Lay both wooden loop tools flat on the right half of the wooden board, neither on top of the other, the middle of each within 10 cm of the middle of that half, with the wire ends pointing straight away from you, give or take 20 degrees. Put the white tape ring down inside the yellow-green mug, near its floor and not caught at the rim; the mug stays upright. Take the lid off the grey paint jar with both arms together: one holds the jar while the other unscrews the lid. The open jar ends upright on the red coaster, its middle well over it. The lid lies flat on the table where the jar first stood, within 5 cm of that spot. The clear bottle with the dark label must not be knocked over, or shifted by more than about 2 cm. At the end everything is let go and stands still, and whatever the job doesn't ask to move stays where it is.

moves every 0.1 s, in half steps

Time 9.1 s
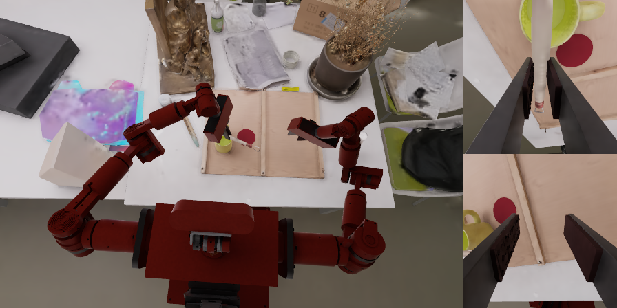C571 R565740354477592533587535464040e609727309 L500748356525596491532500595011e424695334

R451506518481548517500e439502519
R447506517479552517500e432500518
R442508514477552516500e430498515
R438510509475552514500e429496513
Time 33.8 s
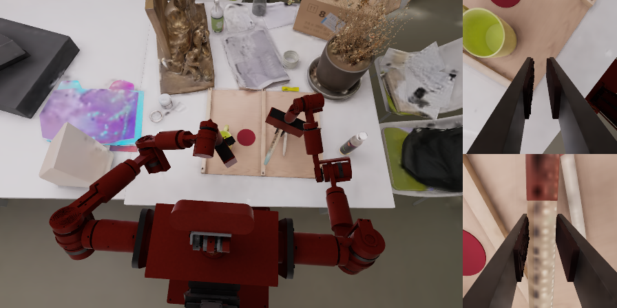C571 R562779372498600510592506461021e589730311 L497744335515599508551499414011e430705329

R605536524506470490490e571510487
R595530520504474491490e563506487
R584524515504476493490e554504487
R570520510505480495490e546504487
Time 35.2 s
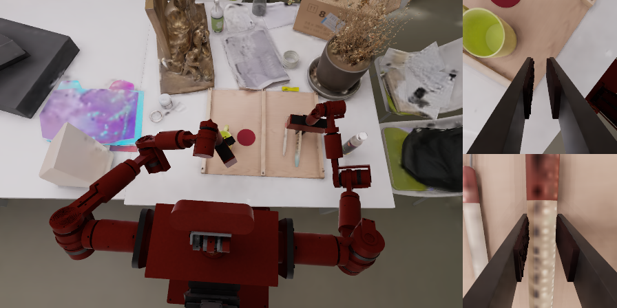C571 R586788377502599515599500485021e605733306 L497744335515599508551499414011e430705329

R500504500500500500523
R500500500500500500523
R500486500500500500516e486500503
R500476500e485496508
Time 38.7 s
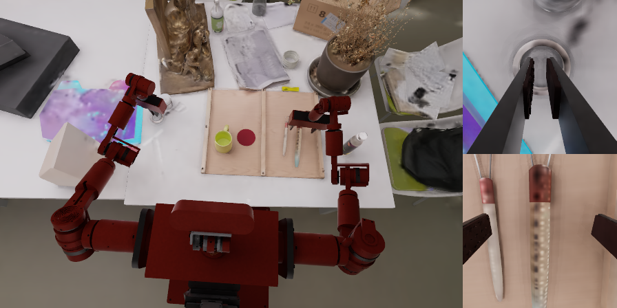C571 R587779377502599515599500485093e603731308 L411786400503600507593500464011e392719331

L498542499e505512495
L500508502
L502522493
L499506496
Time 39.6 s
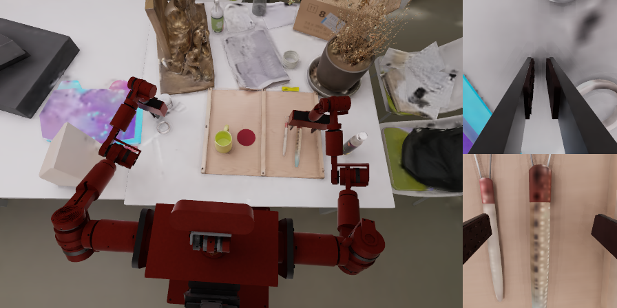C571 R587779377502599515599500485093e603731308 L411789399502600506593500464010e393721330

L528474471496506501500e507510496
L543456447492508502500e512518491
L544448434493510504500e514520490
L536452436493510504500e514520488
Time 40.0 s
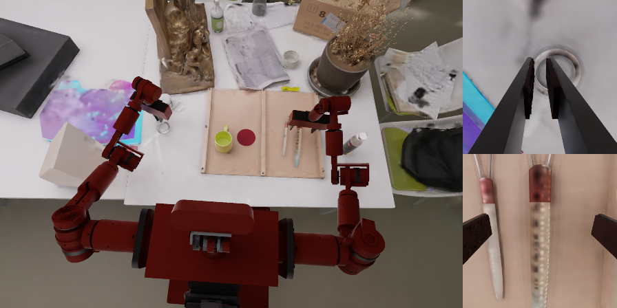C571 R587779377502599515599500485093e603731308 L419780389500600502591500458010e395723328

L520470454495508503500e510514491
L508488482e503506497
L501498496
hold
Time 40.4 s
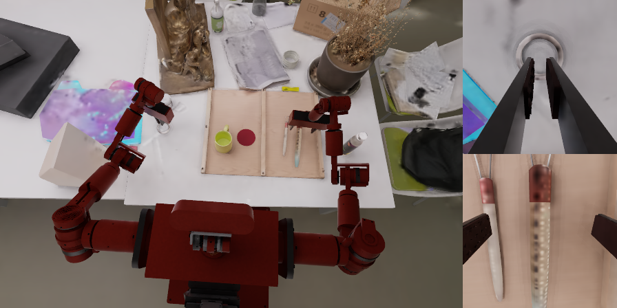C571 R587779377502599515599500485093e603731308 L421777385499600500590501456010e396725327

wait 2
L500528500e498512492
L500576498e495532481
L497586495e494534477
L497546495e497520486
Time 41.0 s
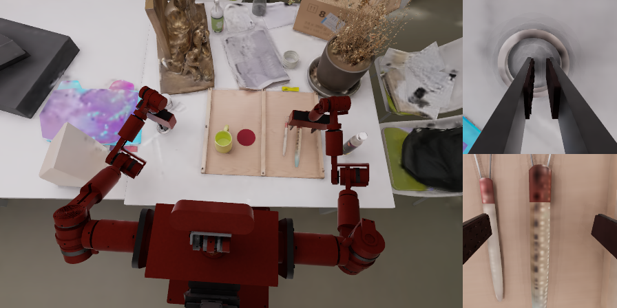C571 R587779377502599515599500485093e603731308 L421789383500600499589500455010e396729325

L498510500
hold
hold
hold
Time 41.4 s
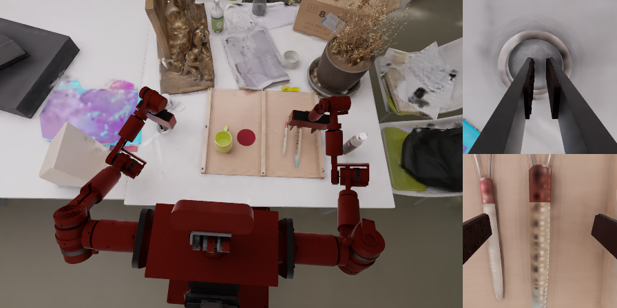C571 R587779377502599515599500485093e603731308 L421790383500600499589500455010e396730324

L500500500500500500526
L500500500500500500526
L500500500500500500512
hold
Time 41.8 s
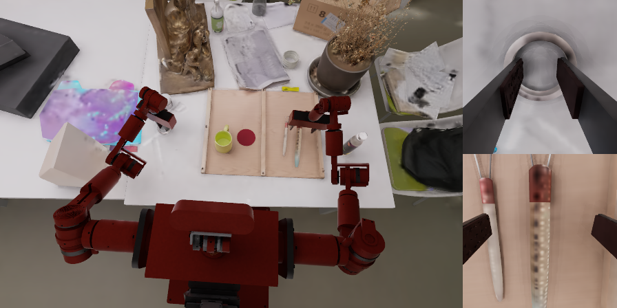C571 R587779377502599515599500485093e603731308 L421790383500600499589500455031e396729325

hold
hold
L500488500
L500476500
L500472500
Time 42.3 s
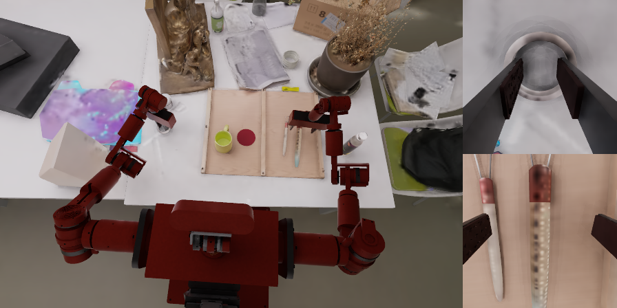C571 R587779377502599515599500485093e603731308 L421787384499600500589500455031e396729325

L500472500
L500470500
L500470500
L500472500
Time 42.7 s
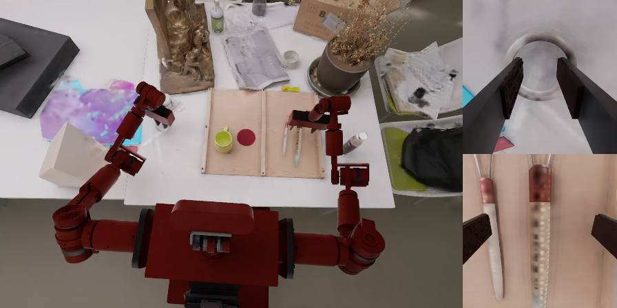C571 R587779377502599515599500485093e603731308 L421781383499600500589500455031e396727326

L500472500
L502484500
L500496502
L500500500
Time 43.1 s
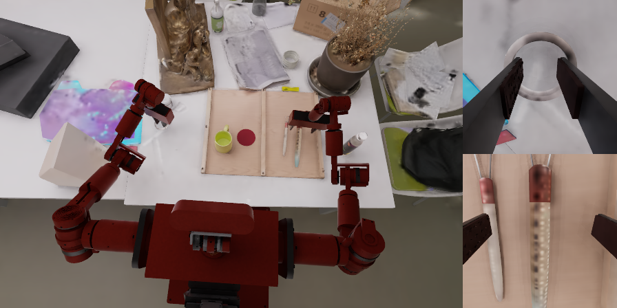C571 R587779377502599515599500485093e603731308 L421778384499600500589501455031e396725327

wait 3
L523492501501506498500e507496502
L584474498504524493500e525484510
L652452490509544487500e547468517
L703434470511562485500e567454521
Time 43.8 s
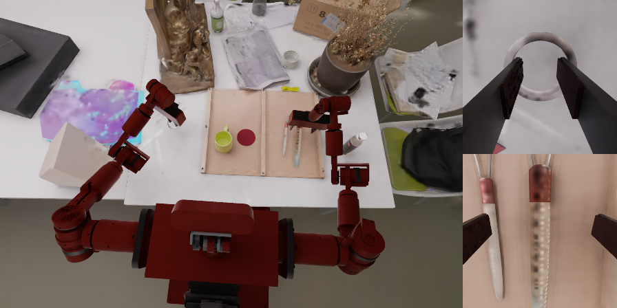C571 R587779377502599515599500485093e603731308 L443771382506600503577497436031e402721329

L720426441511570487500e579442520
L708428415510572491500e581438513
L674438402509566496500e574442507
L626454410506552499500e558452502
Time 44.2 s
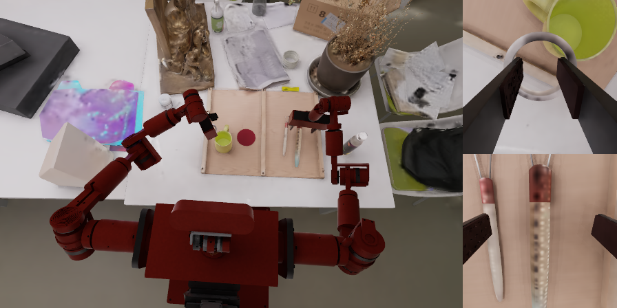C571 R587779377502599515599500485093e603731308 L483758364514599505537499407031e417710332

L572476439504530499500e535470500
L527492477502512500500e512490499
L503498497
hold
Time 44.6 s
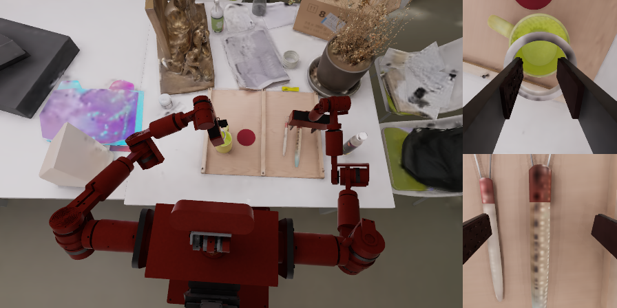C571 R587779377502599515599500485093e603731308 L489756359515599505528500404031e422706332

hold
hold
L509508502
L515518504
L520520505
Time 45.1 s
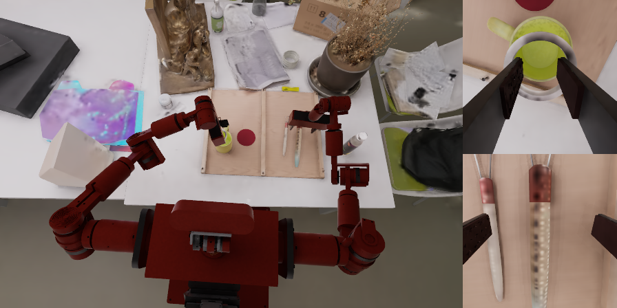C571 R587779377502599515599500485093e603731308 L491758360514599504528500404031e423706332

L520520505
L511512503
L507514502
L507522502e510518489
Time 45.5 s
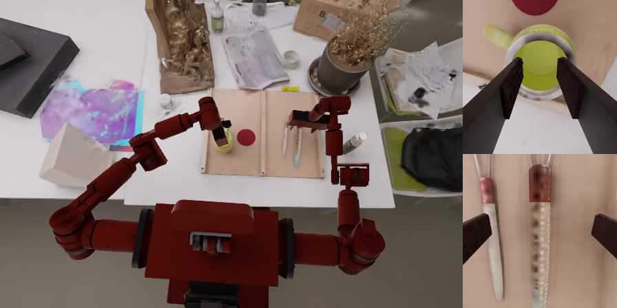C571 R587779377502599515599500485093e603731308 L493761361515599505528500404031e425707331

L506522501e510518489
L504522499
L500526500
L500530500
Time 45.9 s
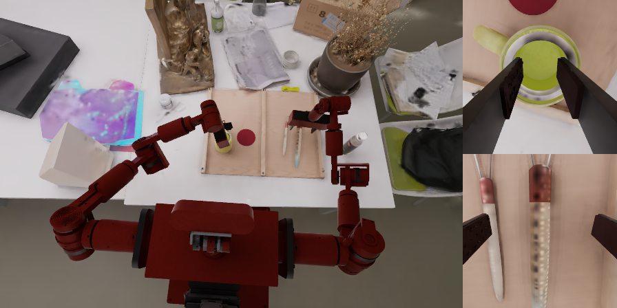C571 R587779377502599515599500485093e603731308 L494766361515599504528500404031e426710329

L500530500
L500518500
L500518500
L500524500
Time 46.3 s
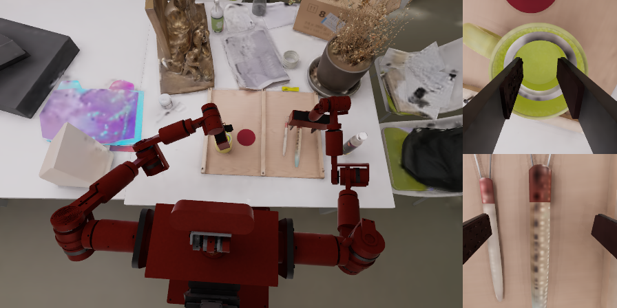C571 R587779377502599515599500485093e603731308 L495771361515599504528500404031e426713328

L500528498
L500530500
L500530500e505522486
L500520500e507520488
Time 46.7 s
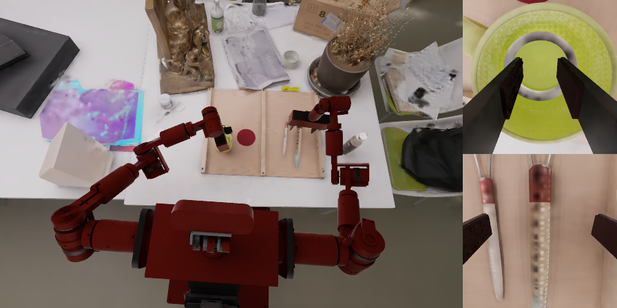C571 R587779377502599515599500485093e603731308 L494777361514599505528500404031e425716327

L498522500
L502526500
L502528500
L502528500
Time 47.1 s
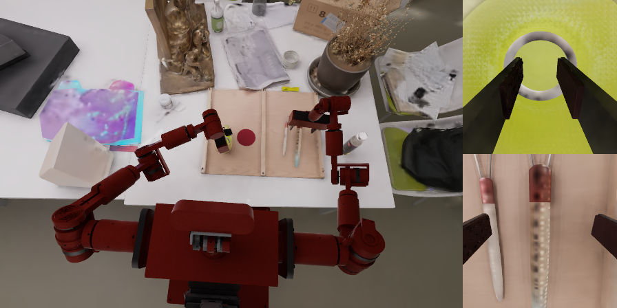C571 R587779377502599515599500485093e603731308 L494782361514599504528500404031e426719325

L500530500
L500522500
L500508500500500500496
hold
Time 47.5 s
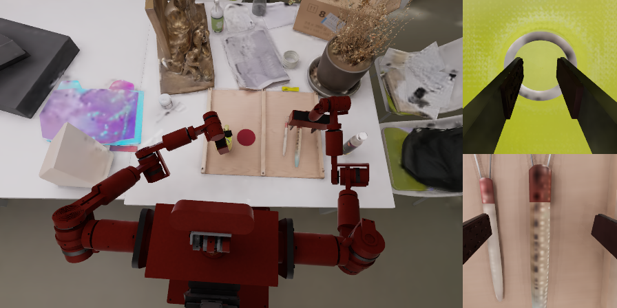C571 R587779377502599515599500485093e603731308 L494786361514599504528500404029e426720324

L500498500e506508492
Le506508492
L501488498
L500476500
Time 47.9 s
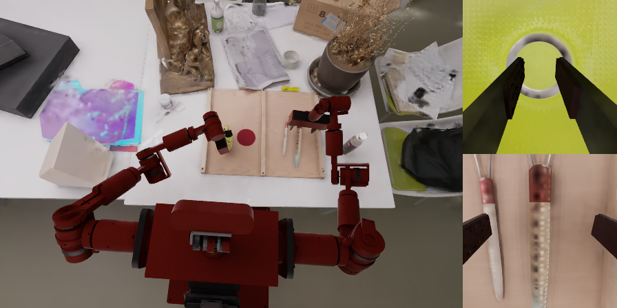C571 R587779377502599515599500485093e603731308 L494784361514599505528500404028e426720324

L500470500
L498470500
L500470500
L500472502
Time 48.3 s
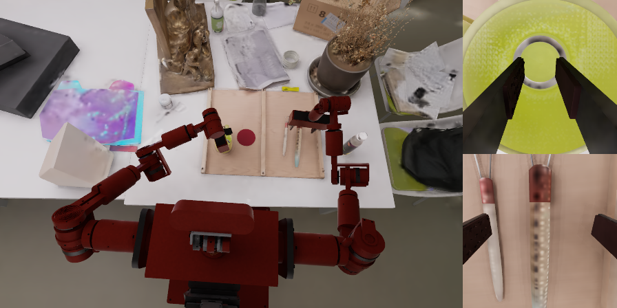C571 R587779377502599515599500485093e603731308 L494778361514599505528501404028e427718325

L500472502
L500478500
L500478500
L500474500
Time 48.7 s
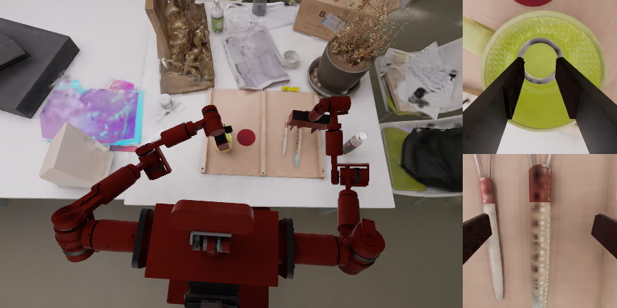C571 R587779377502599515599500485093e603731308 L494773361514599505528501404028e427716326

L500470500
L500470502e497480511
L500472502e497478511
L499470502
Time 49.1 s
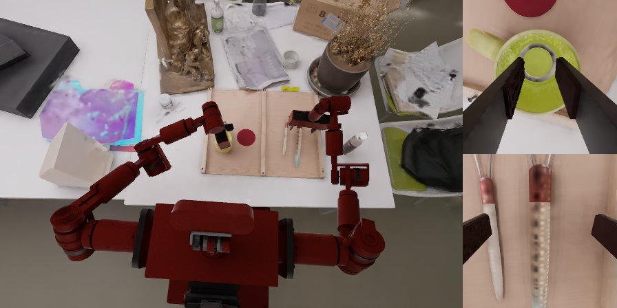C571 R587779377502599515599500485093e603731308 L495767361515599504528500404028e427711328

L498470500
L500478500
L500480502500498500540
L500474502500498500540
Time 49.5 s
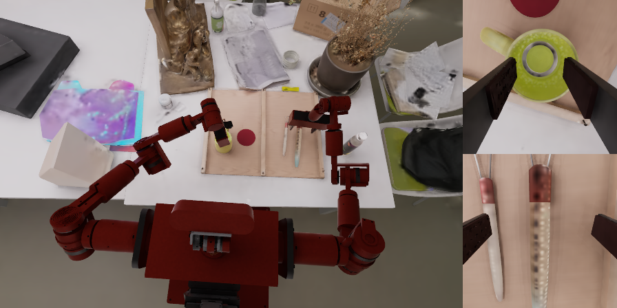C571 R587779377502599515599500485093e603731308 L494762361514599505529501404053e427709329

L500470500500500500540
L500474500500500500530
L500486500500500498515
L500496500
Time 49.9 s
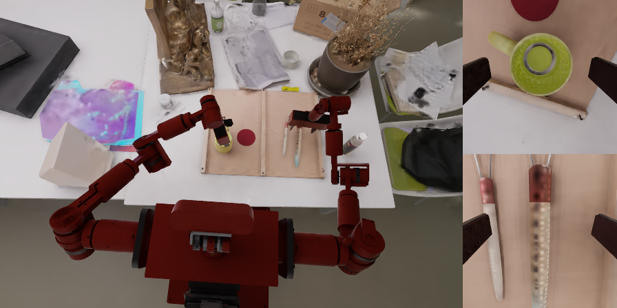C571 R587779377502599515599500485093e603731308 L495758361515599505529500404093e428707329

hold
Le499494502
Le499494502
hold
